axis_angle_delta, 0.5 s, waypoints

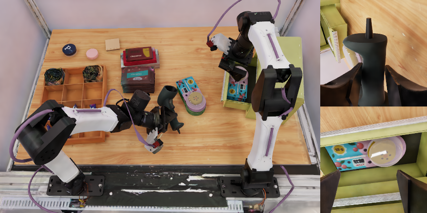R 418 -297 135, 9 15 -98, 94 -35 3, 87. L 237 -36 75, 2 -81 -58, -11 58 -81, 35. Camera -187 -27 936, 48 3 -88, 1 -100 -3

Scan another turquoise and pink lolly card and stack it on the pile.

right position: 0.4 -1.1 -0.9; rotation: 0.21 0.10 0.97 9.9; gripper: 8.8
left position: 0.0 0.0 0.0; rotation: -0.16 0.79 0.59 0.4; gripper: 0.0
